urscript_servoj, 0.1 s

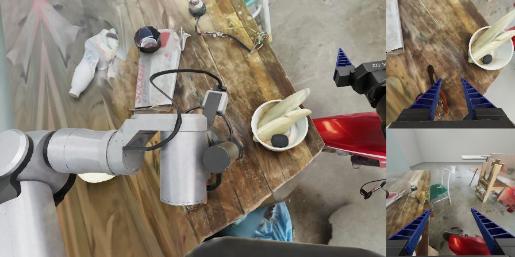R joints -25 -15 -9 -128 -16 71 -87, 542 -230 191, 96 12 -27, 13 -99 1, 103. L joints -78 52 -59 -128 61 93 10, 371 69 85, 44 -9 -90, -19 -98 1, 52. Camera 144 -2 714, 38 20 -90, 8 -98 -18
servoj([-0.4304, -0.2684, -0.1563, -2.2419, -0.2844, 1.2323, -1.5137]) # right
rq_move(0) # right
servoj([-1.3535, 0.9104, -1.0227, -2.2302, 1.0714, 1.6190, 0.1713]) # left
rq_move(127) # left

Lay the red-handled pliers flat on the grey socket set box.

servoj([-1.3424, 0.9709, -1.0487, -2.3324, 1.0762, 1.6489, 0.0242]) # left
rq_move(112) # left
